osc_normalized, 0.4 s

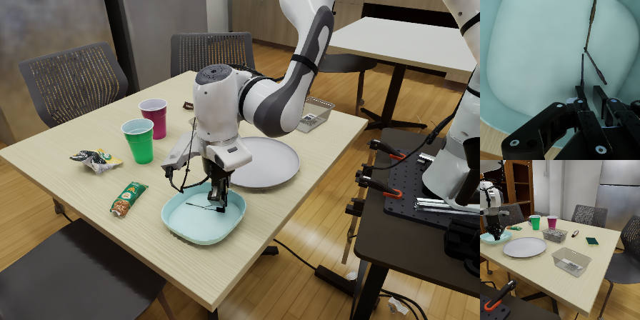R 510 264 22, 0 -2 -100, 23 -97 2, 16. Camera 215 790 583, 35 -74 -58, -91 -42 -1

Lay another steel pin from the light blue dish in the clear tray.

[-0.002, -0.003, -0.004, 0.002, 0.004, 0.000, 0.64]
